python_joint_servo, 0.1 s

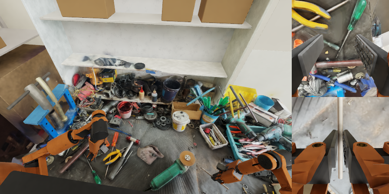R joints 109 -63 -103 -100 39 102 -35, 331 -315 75, 11 16 -98, 81 -59 -1, 8. L joints -107 -79 148 -116 -21 127 47, 333 302 142, -8 22 -97, -92 37 16, 49. Torso joints 356. Base. Head 8 44. Camera 55 9 874, 72 10 -69, 14 -99 0
right.servo_j([1.907, -1.108, -1.805, -1.742, 0.676, 1.784, -0.602])
right.gripper.move(0.008)
left.servo_j([-1.873, -1.375, 2.586, -2.019, -0.373, 2.223, 0.822])
left.gripper.move(0.049)
torso.move(0.356)
base.move(0.000, 0.000, 0.000)
head.move(0.138, 0.768)

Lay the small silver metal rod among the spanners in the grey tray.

right.servo_j([1.995, -1.118, -1.776, -1.728, 0.682, 1.863, -0.566])
right.gripper.move(0.000)
left.gripper.move(0.048)
head.move(0.137, 0.766)
